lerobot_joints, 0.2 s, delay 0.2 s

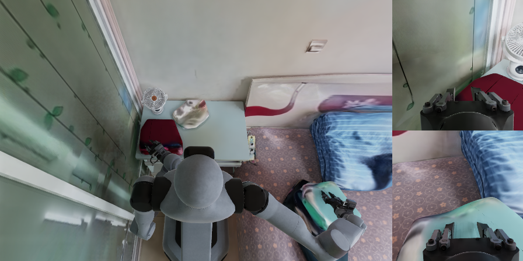R joints -126 33 64 51 65 5 -48, 130 -814 209, 69 -14 -71, -19 -98 0, 44. L joints 79 -80 -10 -130 -31 28 -82, 385 321 364, 63 63 -45, 71 -70 0, 31. Camera -171 6 1540, 48 1 -88, 2 -100 0
{"right_j1.pos": -125.9, "right_j2.pos": 32.8, "right_j3.pos": 64.4, "right_j4.pos": 51.1, "right_j5.pos": 65.0, "right_j6.pos": 4.7, "right_j7.pos": -48.1, "right_grip.pos": 49, "left_j1.pos": 78.6, "left_j2.pos": -80.4, "left_j3.pos": -10.3, "left_j4.pos": -130.3, "left_j5.pos": -31.5, "left_j6.pos": 28.0, "left_j7.pos": -82.1, "left_grip.pos": 35}

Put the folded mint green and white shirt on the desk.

{"right_j1.pos": -123.0, "right_j2.pos": 32.4, "right_j3.pos": 61.9, "right_j4.pos": 49.4, "right_j5.pos": 64.6, "right_j6.pos": 5.1, "right_j7.pos": -48.1, "right_grip.pos": 50, "left_j1.pos": 78.6, "left_j2.pos": -80.4, "left_j3.pos": -10.3, "left_j4.pos": -130.3, "left_j5.pos": -31.5, "left_j6.pos": 28.0, "left_j7.pos": -82.1, "left_grip.pos": 36}
